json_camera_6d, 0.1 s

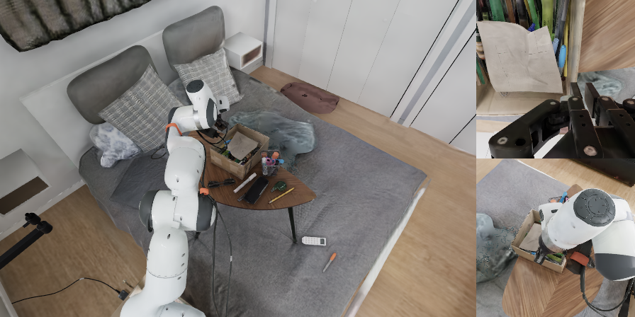R -84 -147 1311, 22 35 91, -82 -45 37, 12. Camera 1094, 0 -64 -77
{"arm": {"position": [-0.084, -0.147, 1.311], "rotation": [-0.535, 0.823, -0.189, -0.815, -0.445, 0.370], "gripper": 0.012}}

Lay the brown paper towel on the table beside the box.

{"arm": {"position": [-0.037, -0.117, 1.312], "rotation": [-0.584, 0.761, -0.282, -0.795, -0.467, 0.386], "gripper": 0.045}}
